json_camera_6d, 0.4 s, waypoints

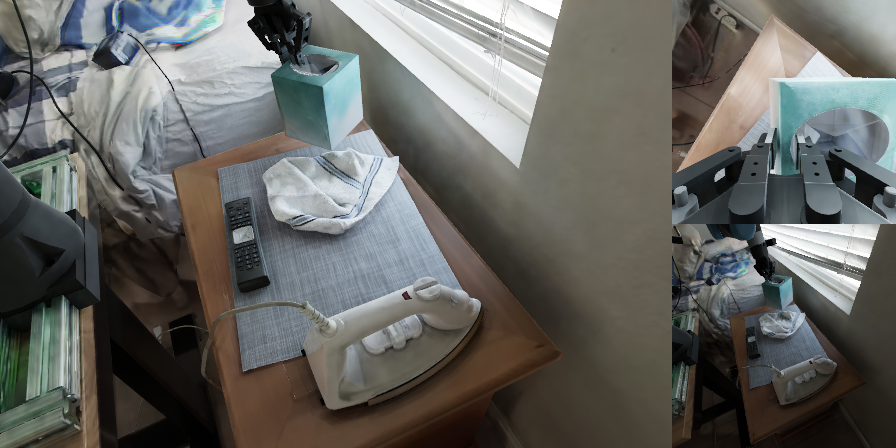R -77 -287 764, 26 71 66, 79 24 -56, 16. Camera 554, -12 -66 -74
{"arm": {"position": [-0.077, -0.287, 0.764], "rotation": [0.552, -0.668, 0.500, 0.793, 0.235, -0.561], "gripper": 0.016}}

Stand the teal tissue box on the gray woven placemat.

{"arm": {"position": [-0.063, -0.169, 0.656], "rotation": [0.767, -0.538, 0.350, 0.604, 0.418, -0.679], "gripper": 0.016}}
